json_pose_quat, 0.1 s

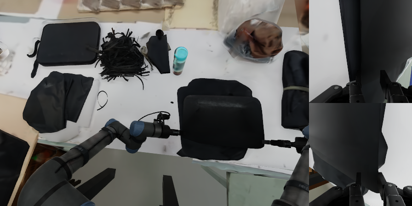R 487 -756 90, 0 68 -73, 1 -73 -68, 26. L 486 -323 35, 1 -83 -55, 1 -55 83, 29. Camera 467 -195 870, 22 7 -97, 11 -99 -4
{"right": {"position": [0.487, -0.756, 0.090], "rotation": [0.368, -0.930, -0.007, 0.000], "gripper": 0.026}, "left": {"position": [0.486, -0.323, 0.035], "rotation": [0.472, 0.881, 0.008, 0.003], "gripper": 0.029}}

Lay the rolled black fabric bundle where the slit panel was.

{"right": {"position": [0.486, -0.770, 0.088], "rotation": [0.369, -0.929, -0.007, -0.002], "gripper": 0.034}, "left": {"position": [0.487, -0.310, 0.038], "rotation": [0.474, 0.880, 0.009, 0.006], "gripper": 0.036}}
